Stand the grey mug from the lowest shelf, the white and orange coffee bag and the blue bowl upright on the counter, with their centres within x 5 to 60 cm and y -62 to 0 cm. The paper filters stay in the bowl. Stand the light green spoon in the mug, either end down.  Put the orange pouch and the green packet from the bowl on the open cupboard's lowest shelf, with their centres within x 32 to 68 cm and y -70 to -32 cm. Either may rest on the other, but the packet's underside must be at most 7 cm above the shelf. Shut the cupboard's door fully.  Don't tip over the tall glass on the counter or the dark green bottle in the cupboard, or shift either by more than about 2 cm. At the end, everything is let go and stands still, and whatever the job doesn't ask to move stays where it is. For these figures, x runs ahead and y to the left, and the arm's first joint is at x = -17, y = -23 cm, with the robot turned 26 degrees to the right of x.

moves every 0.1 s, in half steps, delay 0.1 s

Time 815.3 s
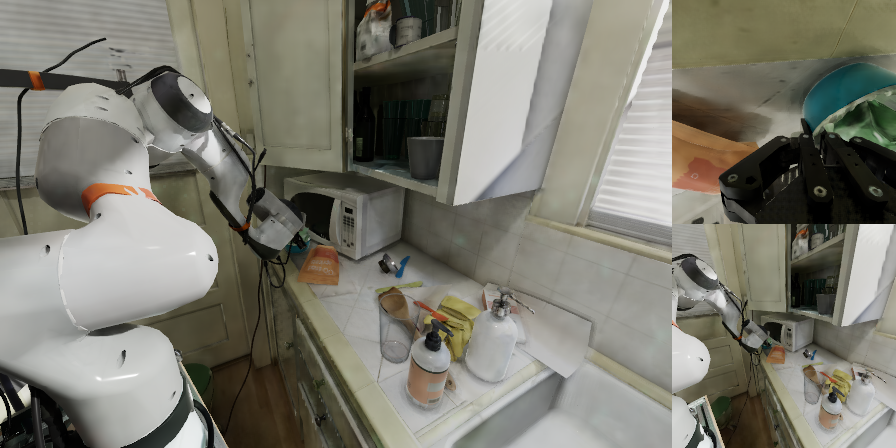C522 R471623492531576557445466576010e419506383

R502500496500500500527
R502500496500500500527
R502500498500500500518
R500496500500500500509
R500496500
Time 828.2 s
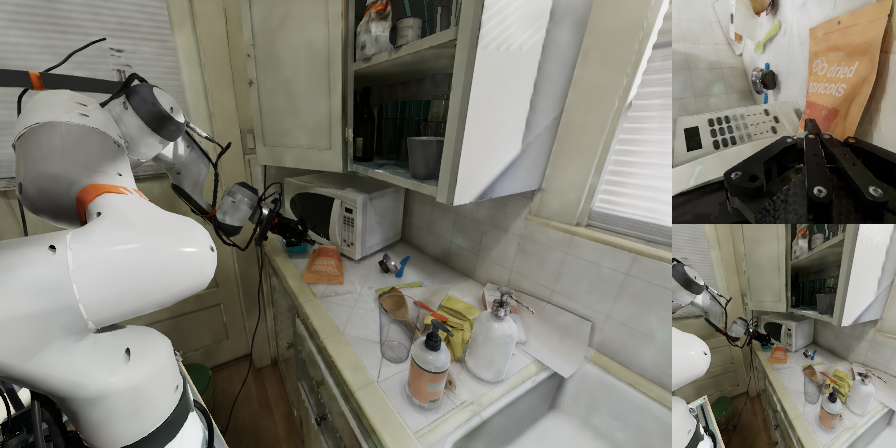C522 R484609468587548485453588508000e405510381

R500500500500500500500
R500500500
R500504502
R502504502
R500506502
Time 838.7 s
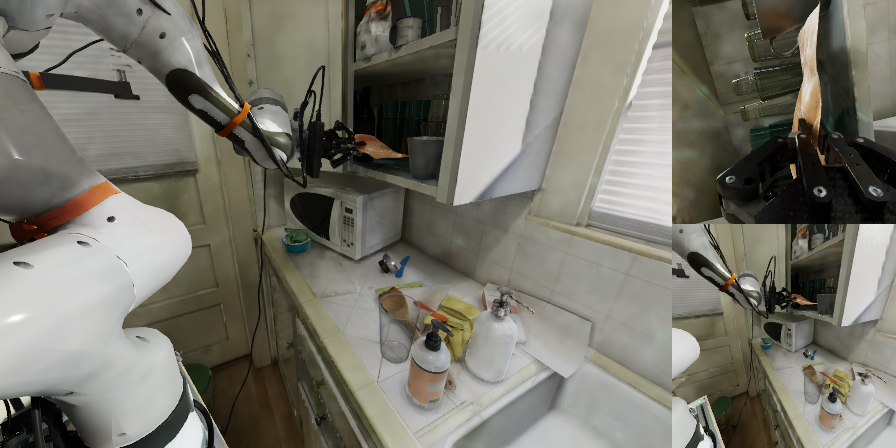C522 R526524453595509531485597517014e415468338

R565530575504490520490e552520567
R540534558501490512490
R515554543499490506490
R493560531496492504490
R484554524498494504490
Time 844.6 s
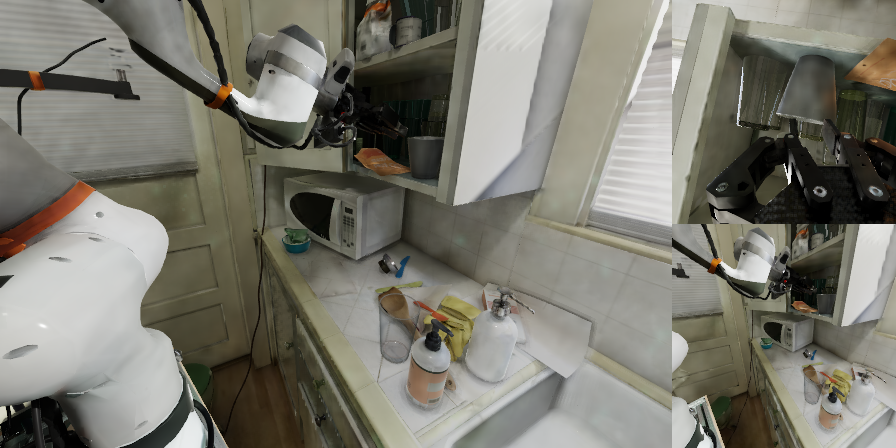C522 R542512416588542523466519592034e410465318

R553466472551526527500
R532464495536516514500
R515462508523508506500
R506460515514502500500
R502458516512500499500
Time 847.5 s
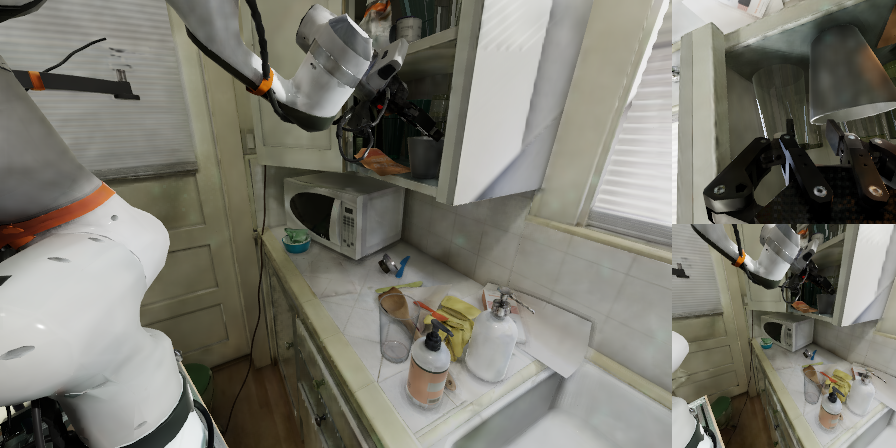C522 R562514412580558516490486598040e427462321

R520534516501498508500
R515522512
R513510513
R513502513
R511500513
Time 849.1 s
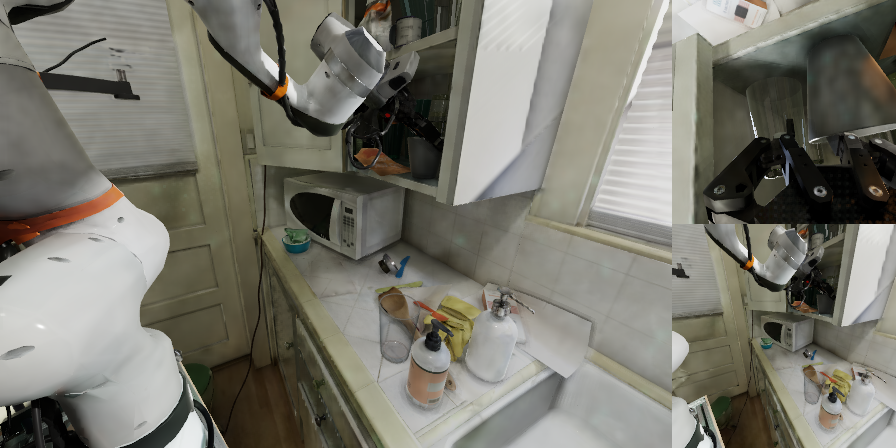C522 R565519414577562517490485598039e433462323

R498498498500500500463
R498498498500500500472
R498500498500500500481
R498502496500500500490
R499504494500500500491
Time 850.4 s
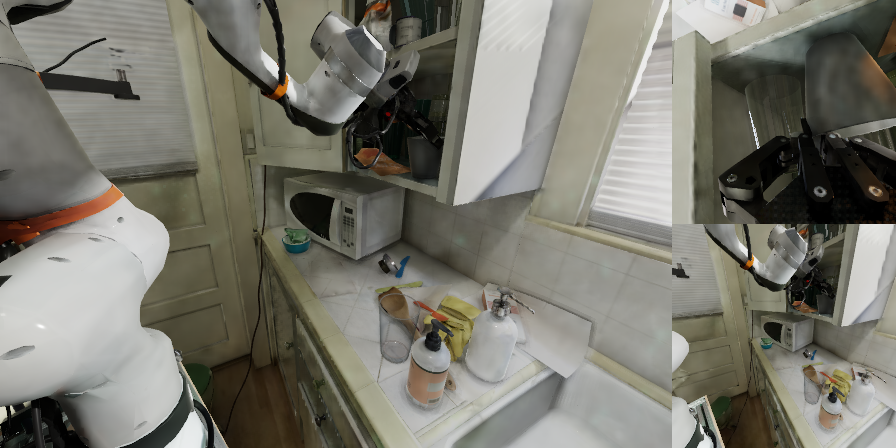C522 R565519414577562518490484598010e433462323

R474466497512510501491
R466458500510510501491
R462450500510510499491
R470452499508508497491
R480460498506506497491
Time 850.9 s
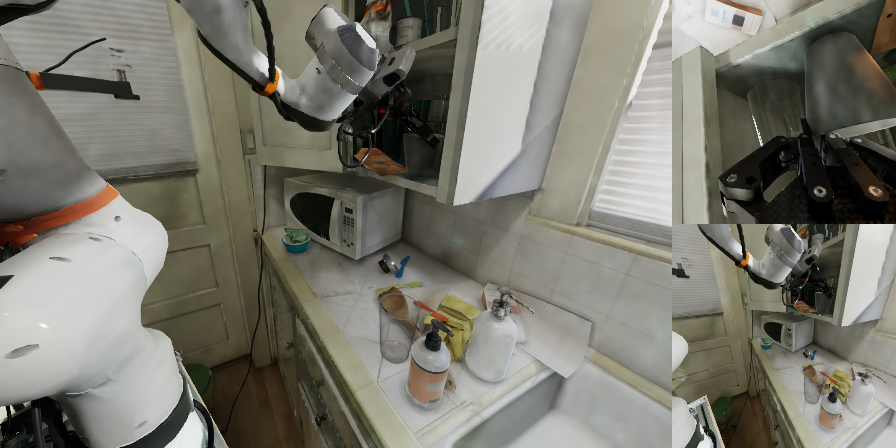C522 R562518413576563518494479598010e430462322

R490468497504506498491
R496474500504506498491
R498476502
R498476504
R498476504
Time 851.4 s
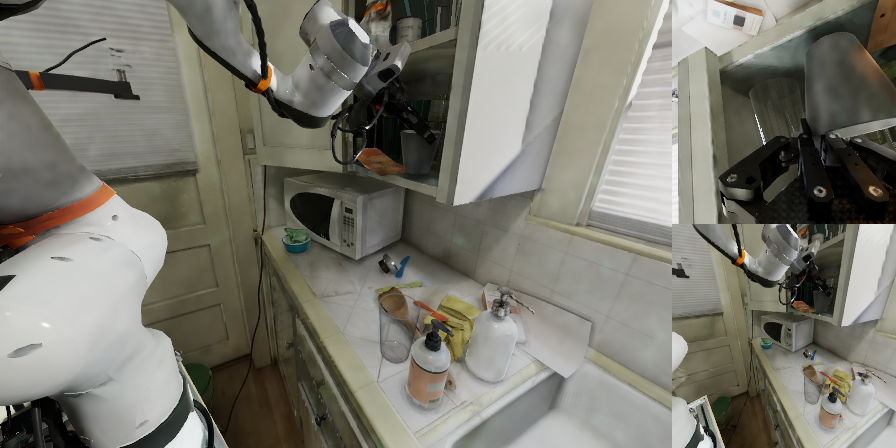C522 R559515413576562517496478597010e427462321

R499480506
R501484506
R503492506
R505498506
R504502504
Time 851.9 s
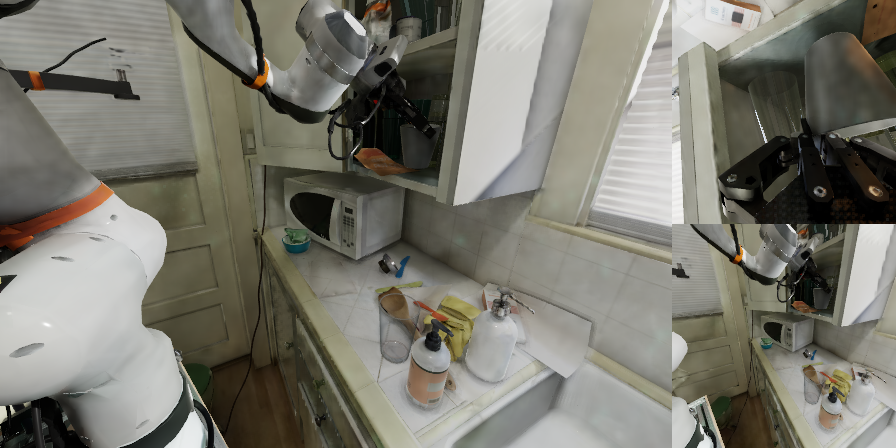C522 R559512413577561517497477597010e426462321

R504504504
R504504504
R504504504
R504502504
R504502502
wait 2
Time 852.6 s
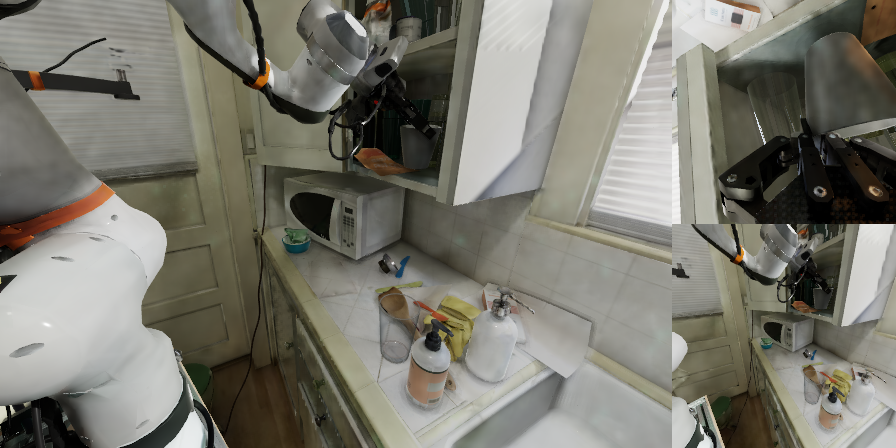C522 R559513413577562517497477597010e426462321

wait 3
R476496499
R449494497
R399492497
R356492489
R317492484
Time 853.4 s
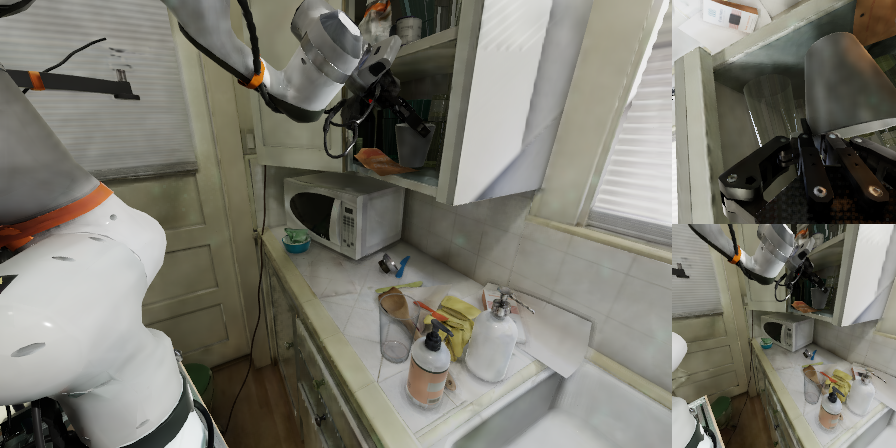C522 R554512416577561518496477597010e423463320

R296492474
R294504470
R297516468
R331564482500512502491
R365606497500516502491
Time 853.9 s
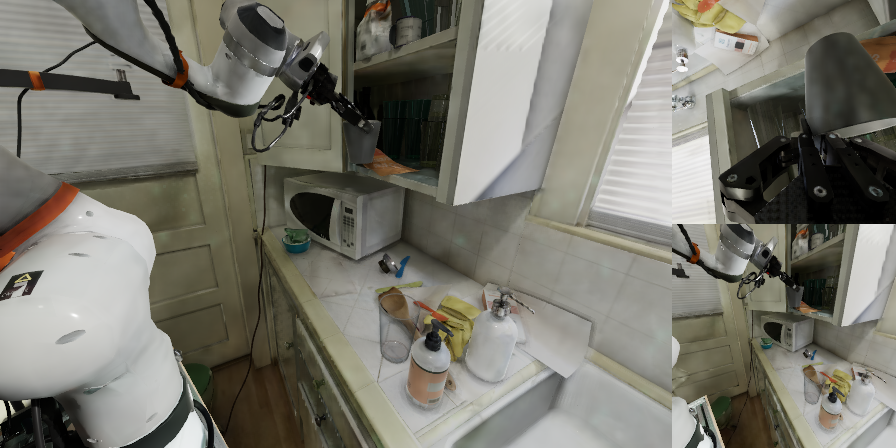C522 R520510418577561517496478597010e403468311

R411646514500522504491
R448668526499524506491
R475674533498526504491
R488672541498526504491
R489670549498526504491
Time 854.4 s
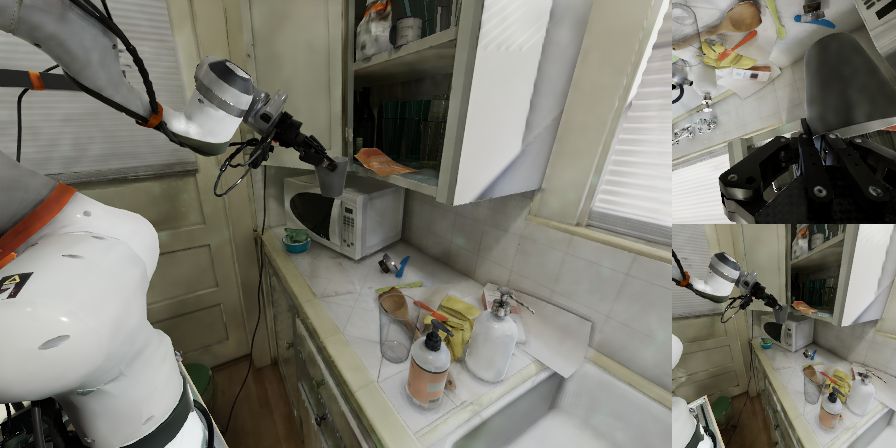C522 R502537424579562507508479597010e397471317

R488664556498524504491
R486652560499524506491e560506628
R486644560501522506491e546524630
R486642558500524504491
R486646556498524502491
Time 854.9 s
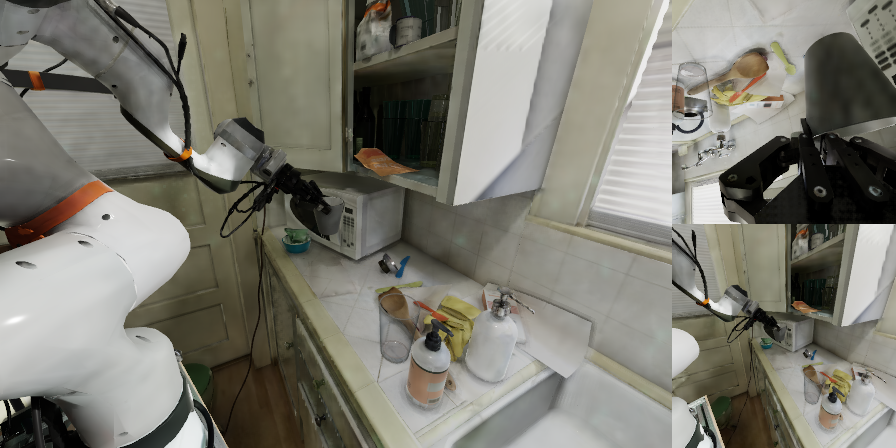C522 R498566433577563497520481596010e404472338

R487648546496524500491
R492646535494522497491
R502636520493516493491
R509626509495510492491e445608588
R512600503497506492491e451592566
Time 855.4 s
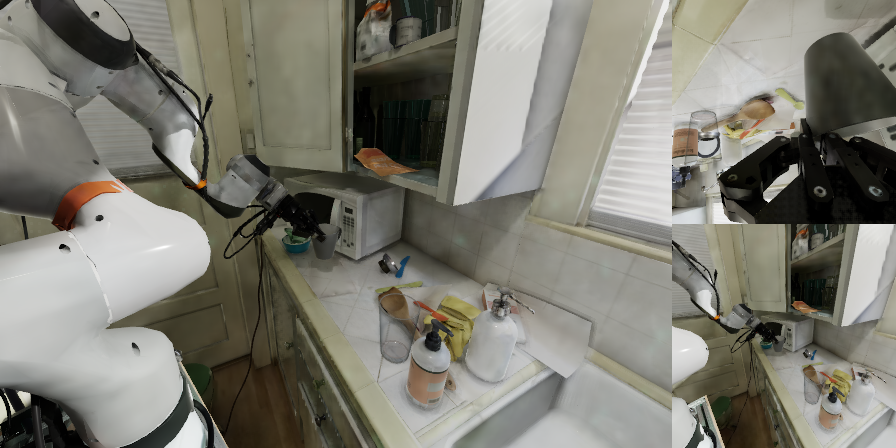C522 R493595442574566487532482593010e404485360

R516578500499504494491
R516554500
R514540500
R514524500
R512512499
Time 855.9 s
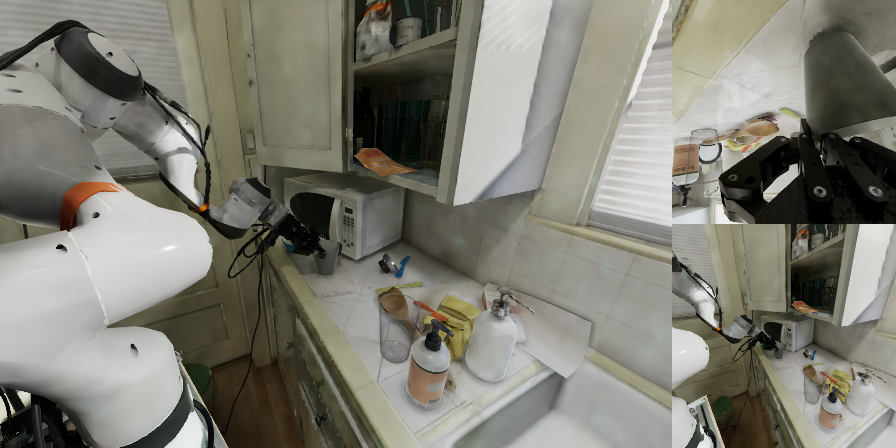C522 R494608443576564486533483593010e399495368

R512506497
R510504495
R509504493
R509504493
R509504493
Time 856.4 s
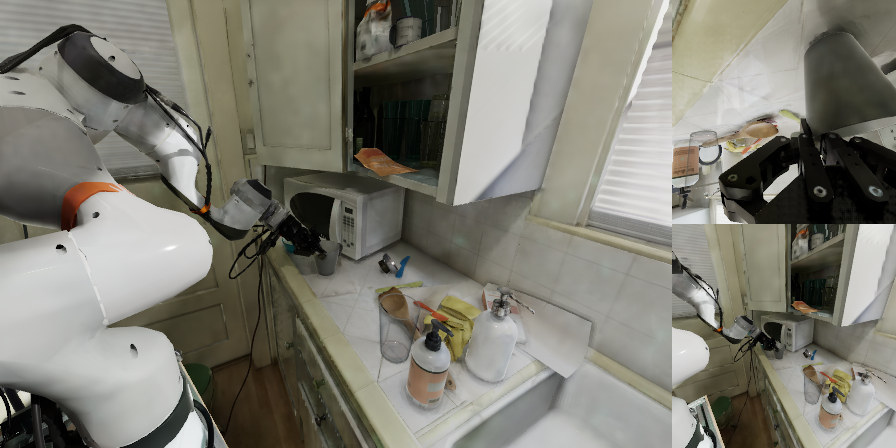C522 R494609443575564485533482593010e399497369

R510502495
R508500497
R504498498
R502496498
R498496498
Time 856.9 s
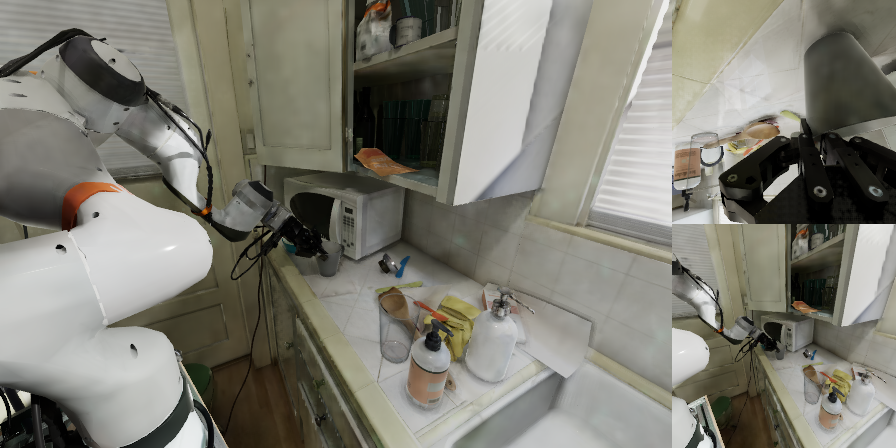C522 R495610443575564485534481592010e398498370

R498496498
R496498498
R496498498
R496498498
R496498498500500500532
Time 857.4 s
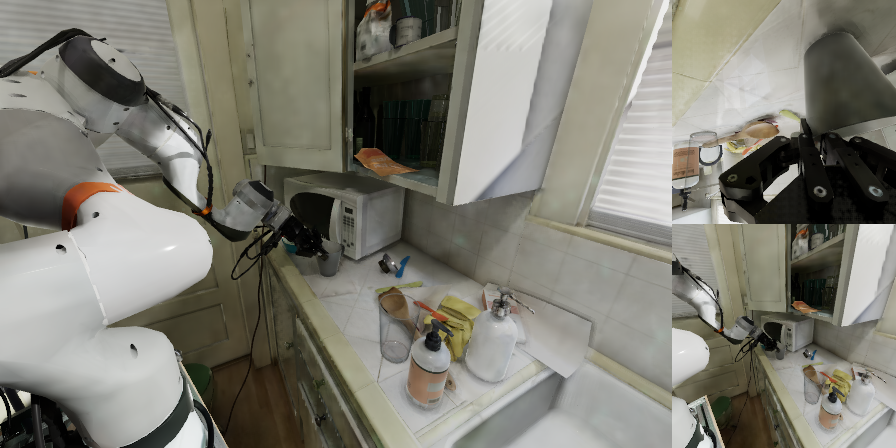C522 R496609443575564485534482592010e398498370

R498498496500500500532
R498500496500500500531
R497504494498500500522
R497508492498500502513
R497508492498500502505
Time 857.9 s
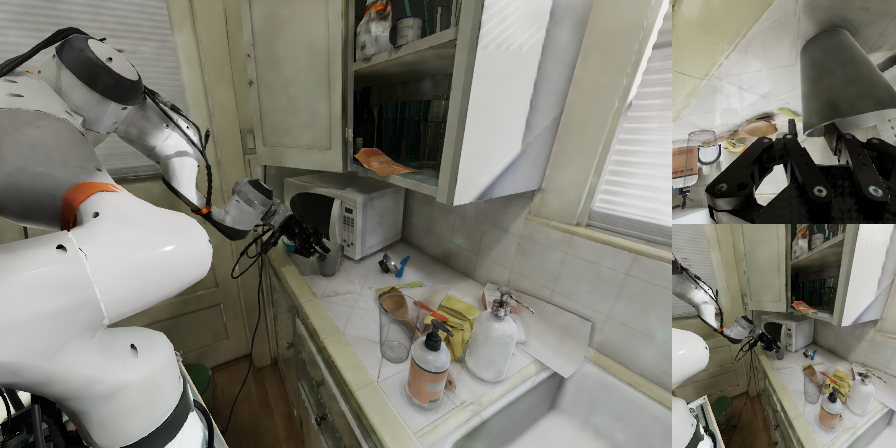C522 R496608443576564486533481592036e398498369

R497508494
R496506496
R496504498
R496502500
hold
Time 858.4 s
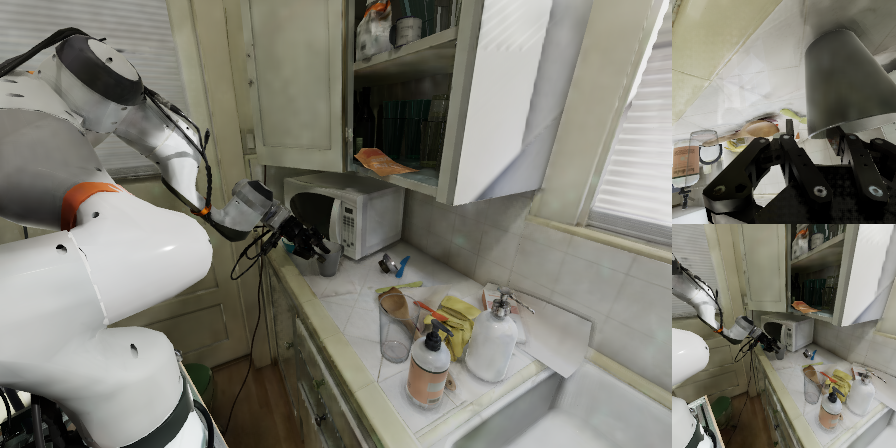C522 R495609442576564485533482593042e398498369

hold
hold
hold
hold
hold
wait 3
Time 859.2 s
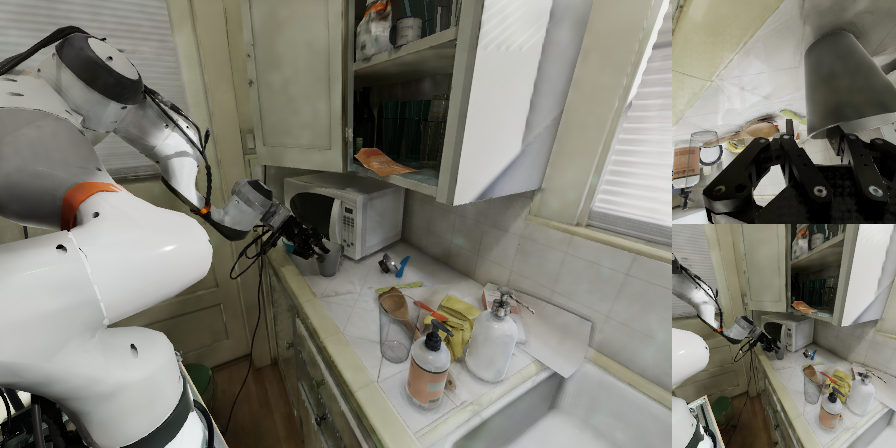C522 R495609442575564485534482592042e398496369

hold
R502476496
R499450492
R520424482498494504500
R537406472495488509500
R582442459492472521500
R618488453490460535500
R647528448489452543500
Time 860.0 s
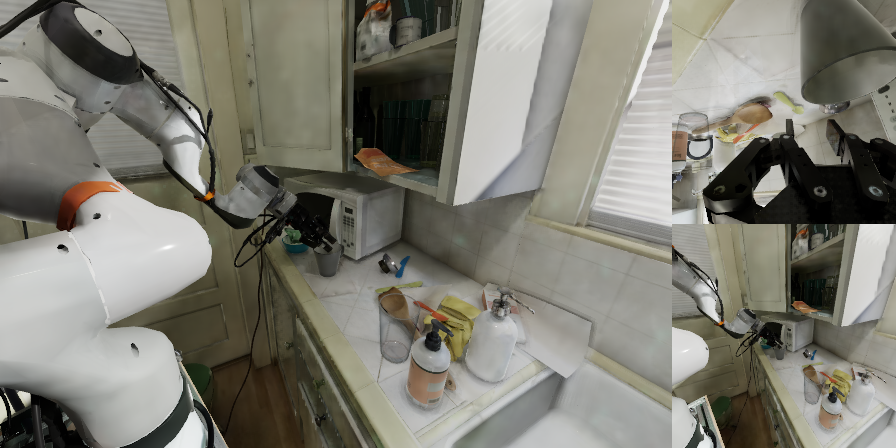C522 R500599441574566488529485594042e402490365

R663544448487448548500e682452504
R652544457489448545500e691464497
R637538469490450541500
R620534479492454537500
R611530488494458533500
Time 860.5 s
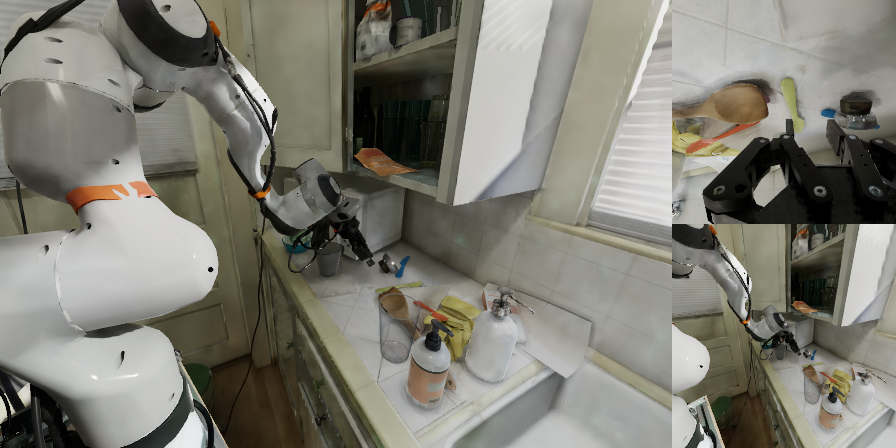C522 R532607429552585502499498600042e436481364

R596524498495464527500
R582524499494470523500
R549522505496480515500e553522504
R521524508495490509500e522520516
R499526510494496505500
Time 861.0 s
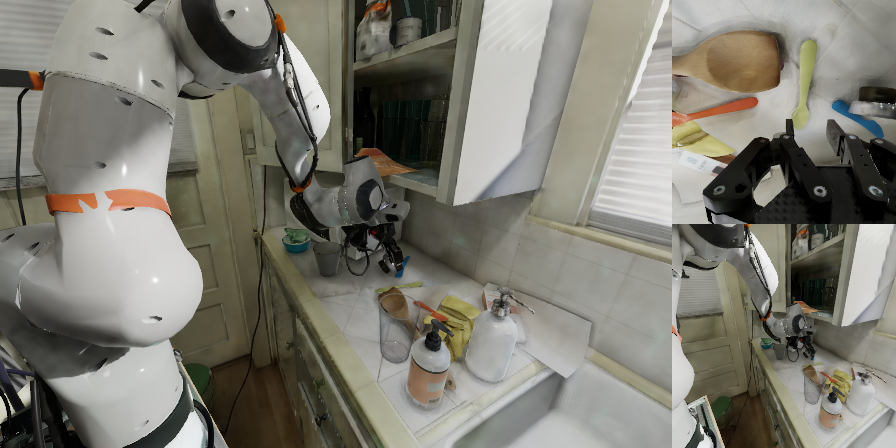C522 R549608426538592510480498598042e458480358

R491530511494498503500
R496528504492500503500
R500528500492502503500
R504524502494502501500
R504516504
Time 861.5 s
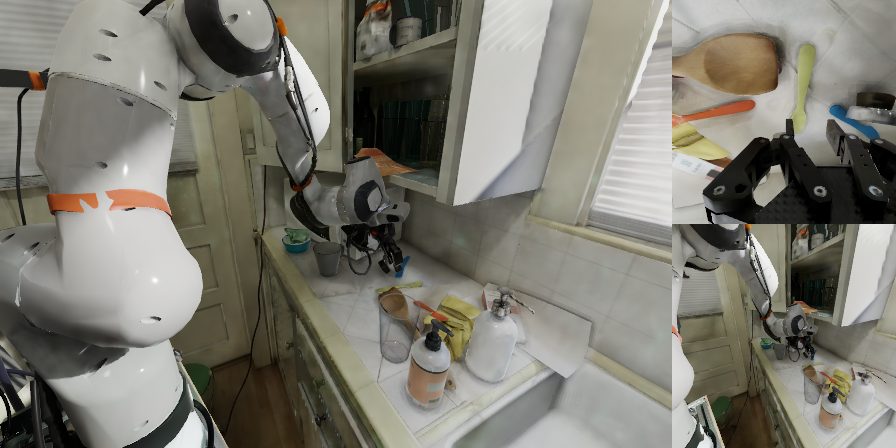C522 R548610427536593510477499597042e458481359

R504508504
R504502500
R504496498
R502494496
R500494496
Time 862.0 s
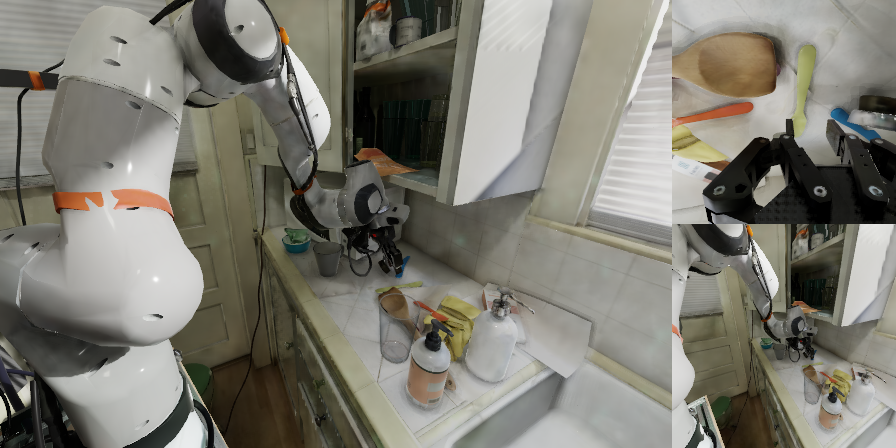C522 R549612428536593508477500597042e459483361

R498496498
R496498498
R496498498
R496498498
R496498498
R496498498
R496498498
R496498498
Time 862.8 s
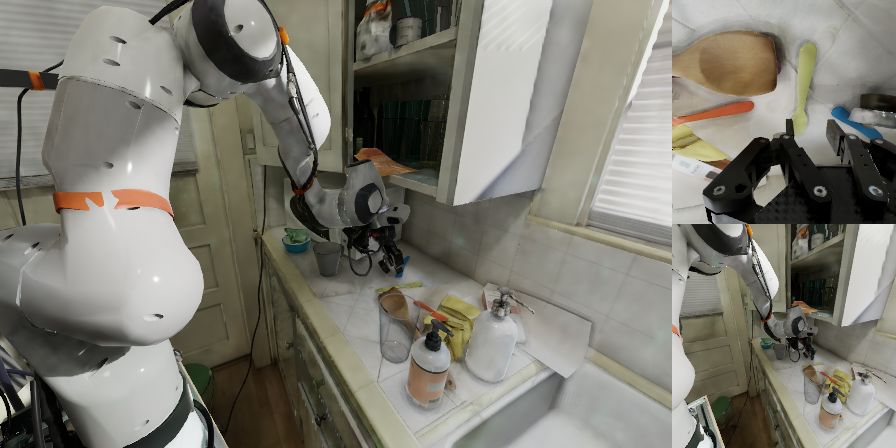C522 R549612428536593508478500597042e458483361

R496498498
R496498496
R496498496
R496500496
R498500496
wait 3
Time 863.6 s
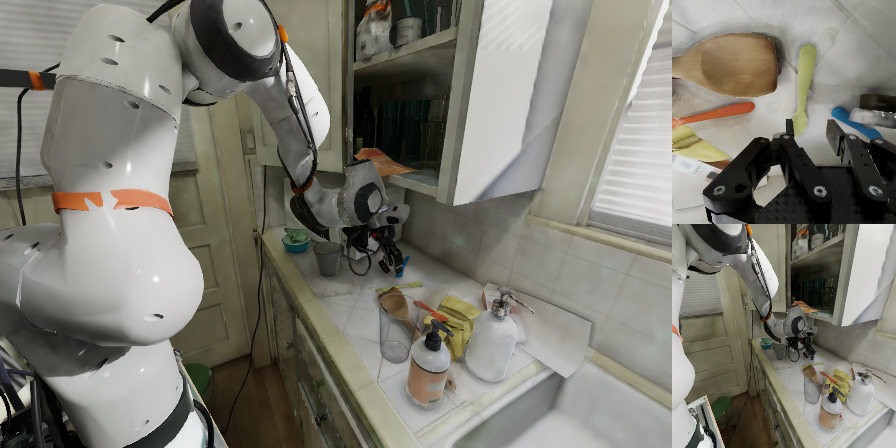C522 R549611428536593508478500598042e458482361

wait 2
R486514498500500500493
R469526493500500500493
R453540491500502500495
R445546490e465512530
R455550491e465518534
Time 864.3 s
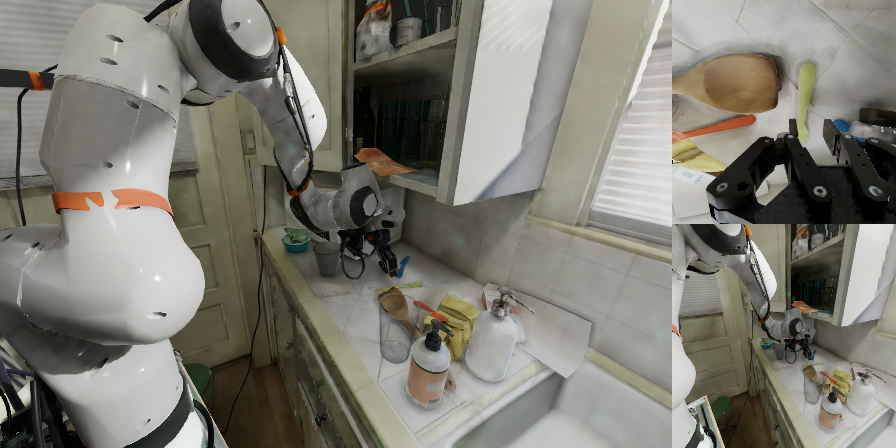C522 R544615426534594507478500598035e457482362

R467552494
R486550498
R502548500
R514546500501500494500
R517544504
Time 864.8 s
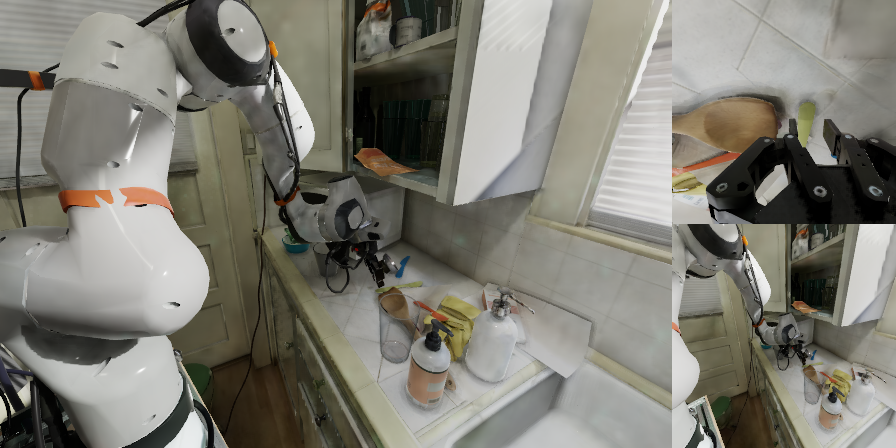C522 R536623424534594507479501598035e453484365

R515544506
R513542511
R513534513
R516524514
R518516514
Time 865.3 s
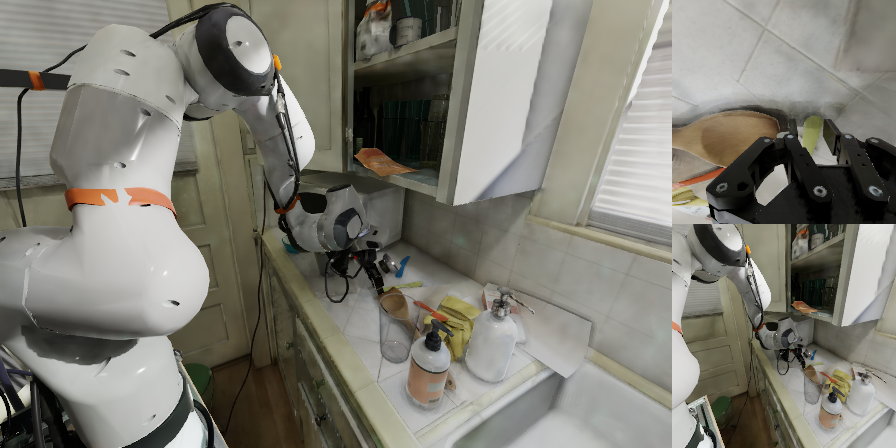C522 R536628423535594506478502598035e453487368

R518512516
R518512516
R518512516
R517512512
R513510509
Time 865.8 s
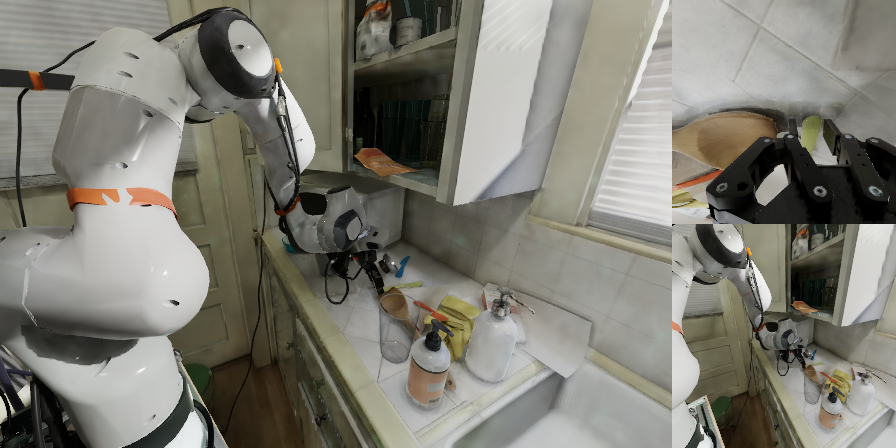C522 R536628424535593507479501598035e454488369

R511506505
R504502502
hold
R498496500
R498496498
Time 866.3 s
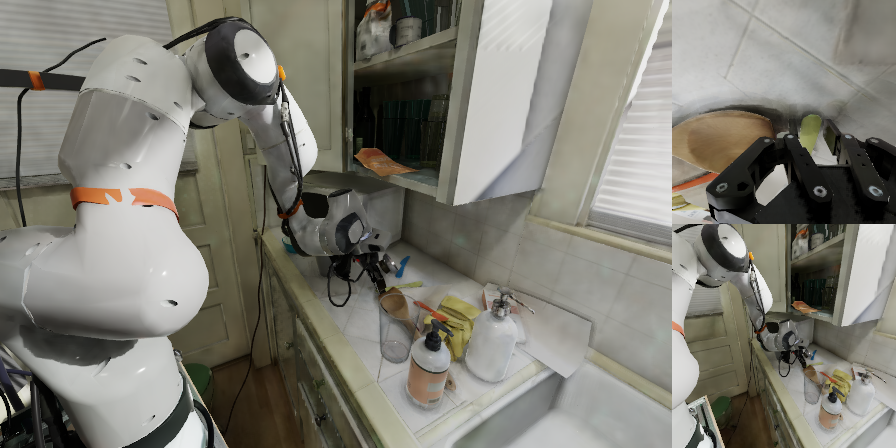C522 R538630425537593508479500598035e455490371

R498496498
R498496498
R498496498
R498496498
R498496498
R498496498
R498496498
R498496498
R498498496
R498498496
R496500496
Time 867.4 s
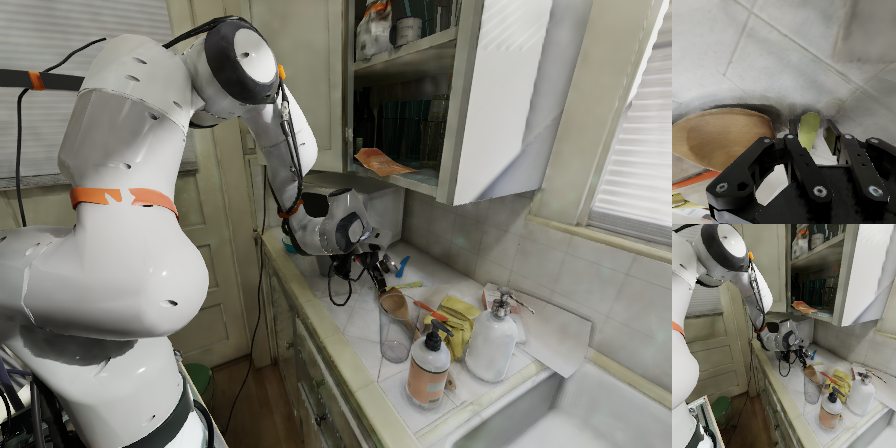C522 R538630426537593508479500598035e455490371

R496500496
R496502496
R496502496500502502465
R496500496500502502465
R498500496500500502468
R498500498500500500477
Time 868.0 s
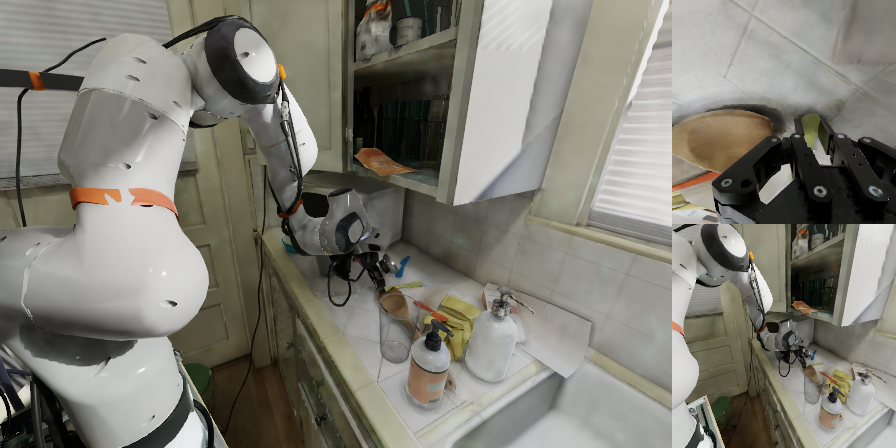C522 R538630425536593508479500598022e455490371

R500500498500500500480
R500500500500500500480
R500500500500500500480
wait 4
R500484500
R498468500
R490444497
R481426492
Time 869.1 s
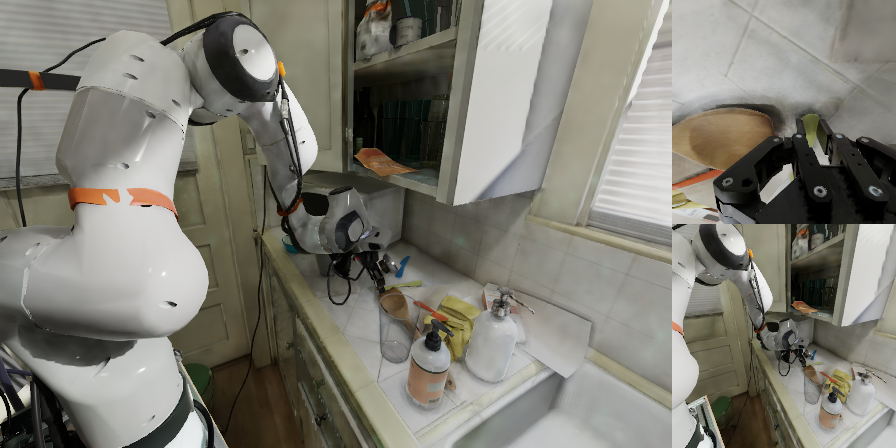C522 R538628426536593508479499598021e454488369

R473422491
R469428489
R475452489
R485474490
R493490489
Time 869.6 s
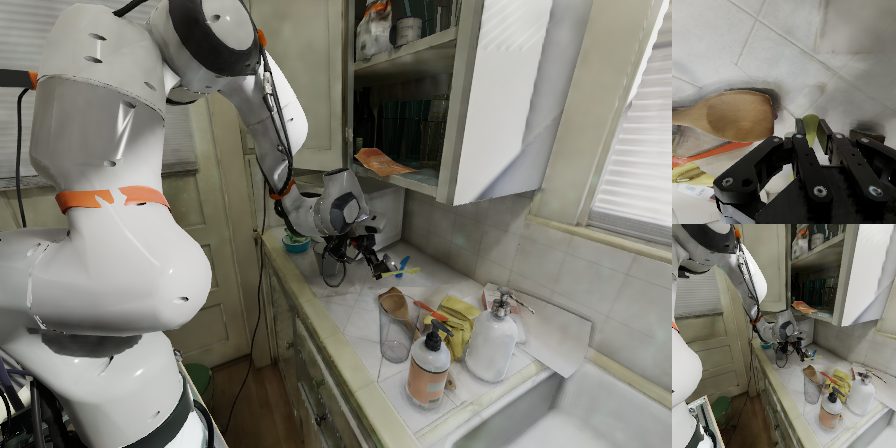C522 R535617426535593509479498598021e450481363

R499498492
R501498494
hold
hold
hold
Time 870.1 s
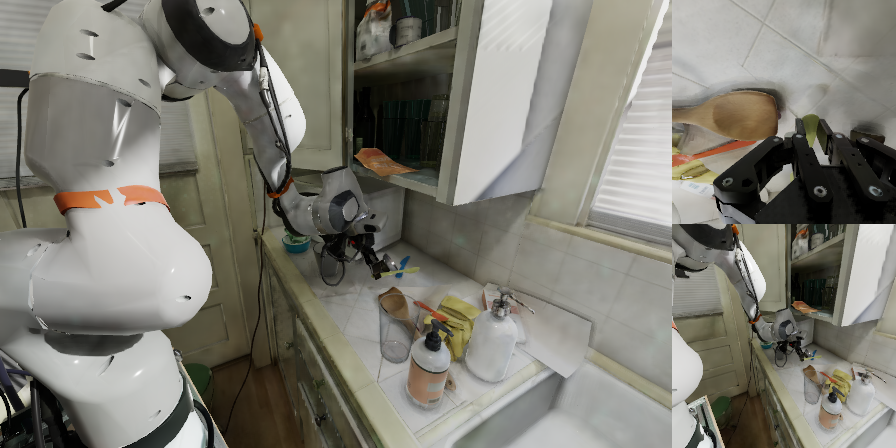C522 R534615424535593509478499598021e449480362

hold
hold
hold
hold
hold
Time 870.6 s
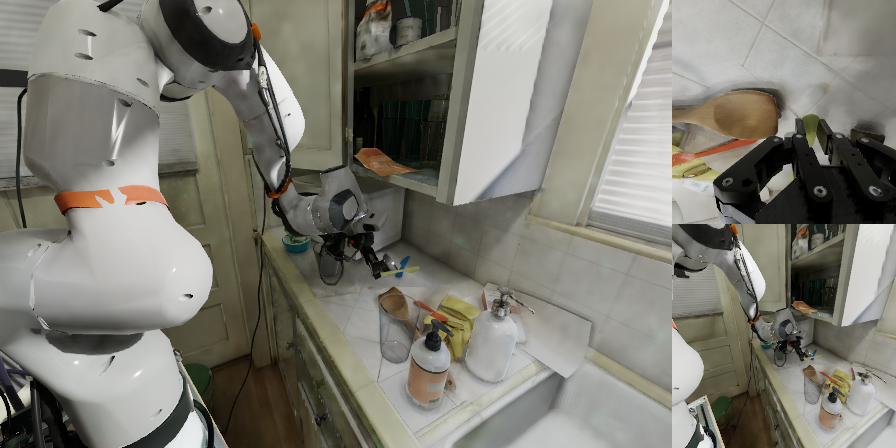C522 R534615424536593508479500598021e448479361

hold
R486484503505510508490
R470464505510520517490
R443426512520538532490
R418392519527550545490
R399370531534560555490
R390358540539564558490
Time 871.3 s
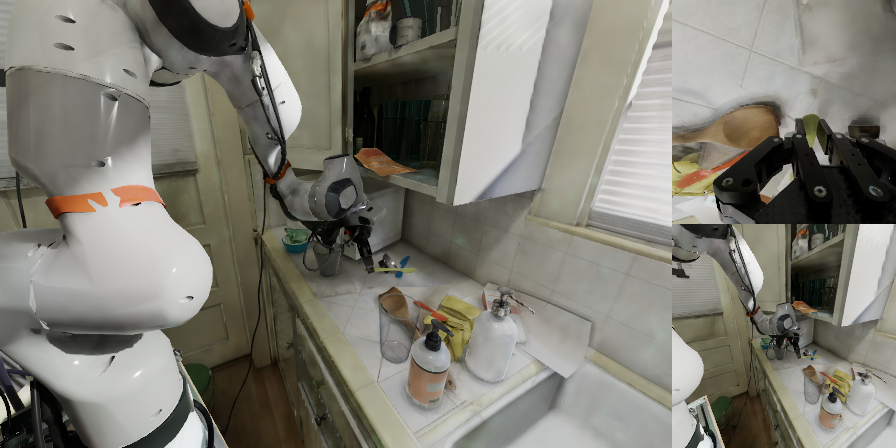C522 R527608425525596508499492600021e448475354

R388366560541566560490
R390378576541568560490
R394396602539568560490
R401412621537566558490
R406422637534566557490
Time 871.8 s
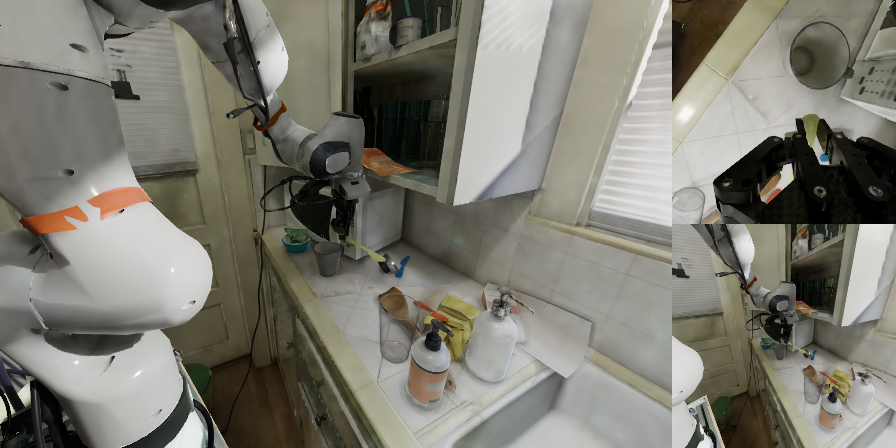C522 R507586437496596527546477586021e446466337

R409426647534566557490
R415432644532564555490e476510537
R423436639530560551490e472512541
R442450617523550542490
R458460599518540532490
